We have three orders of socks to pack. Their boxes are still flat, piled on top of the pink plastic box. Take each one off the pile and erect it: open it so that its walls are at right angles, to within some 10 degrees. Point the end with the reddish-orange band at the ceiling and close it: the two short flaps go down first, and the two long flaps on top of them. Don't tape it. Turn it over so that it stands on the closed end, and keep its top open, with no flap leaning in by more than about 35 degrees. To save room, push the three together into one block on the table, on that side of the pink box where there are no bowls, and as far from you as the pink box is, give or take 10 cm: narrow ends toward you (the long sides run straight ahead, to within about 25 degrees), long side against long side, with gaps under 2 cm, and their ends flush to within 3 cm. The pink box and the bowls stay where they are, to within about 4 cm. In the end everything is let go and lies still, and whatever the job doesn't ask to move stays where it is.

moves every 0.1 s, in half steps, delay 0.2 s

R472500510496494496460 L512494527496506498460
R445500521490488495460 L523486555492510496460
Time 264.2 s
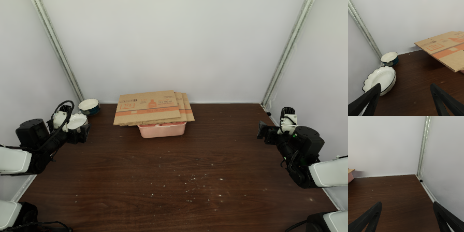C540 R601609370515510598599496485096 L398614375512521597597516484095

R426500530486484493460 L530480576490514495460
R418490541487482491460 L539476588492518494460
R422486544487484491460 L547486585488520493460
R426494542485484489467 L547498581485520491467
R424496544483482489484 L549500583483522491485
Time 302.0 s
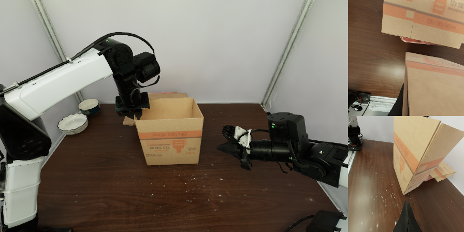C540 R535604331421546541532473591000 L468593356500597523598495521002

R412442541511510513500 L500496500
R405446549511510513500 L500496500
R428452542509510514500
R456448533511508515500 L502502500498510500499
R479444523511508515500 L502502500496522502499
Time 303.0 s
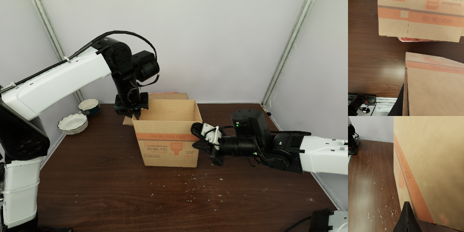C540 R517604335423547542532473591000 L468593355502597523600497508002

R546486467 L502524506490504501499
R558498459 L502526506490500501499
R571520476484498495500 L502528506490500503499
R574544502465498486500 L502530504490498503499
R579558520451496481500 L502532504488498503499
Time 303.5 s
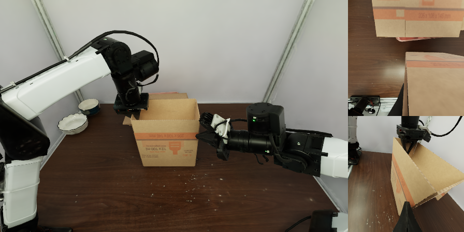C540 R519591333418535546536469588000 L468593355502598522600497502002

R575542516445490485500 L502534506488498503499
R566522504445484491500 L502536506488498503499
R562520496444480493500 L502538506488498505499
R544526500454470493500 L502538504488498505499
R524528499465464492500 L502538504488498505499
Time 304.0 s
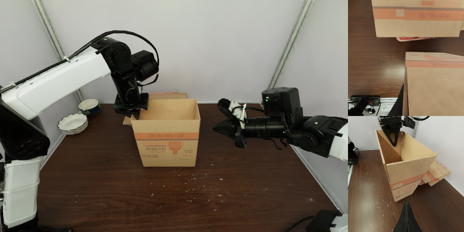C540 R534591343422546543541485590000 L468593355503598522600497502002

R508528498476462495500 L502538506488498503499
R501526484482468497500 L502538506488498503499
R501518482486472499500 L502540506488498505499
R503512486488474501500 L502536506490498503499
R504510492488478501500 L502524504494500502499
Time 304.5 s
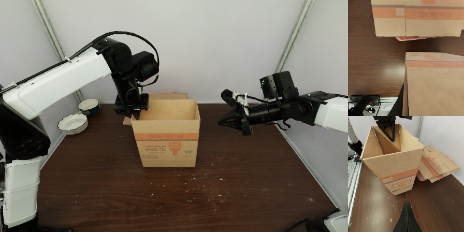C540 R539591349420553528531496595000 L468594356502598520600498502002

R506514494486480501500 L502512500
R505514490486480501500 L504504502
R505512490486480501500 L502504502
R505512490486482503500 L500504500
R505512486486484503500 L500504500
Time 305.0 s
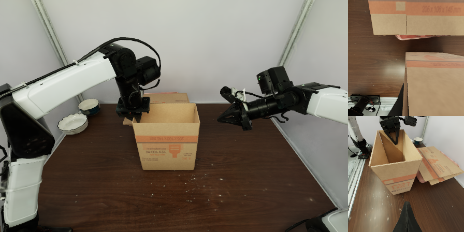C540 R539591353419554521522495597000 L468597356501598517600499503002

R505514478486486503500 L500504500
R503514476486488503500
R503512474486490503500
R503512476486492503500
R503512476486492503500
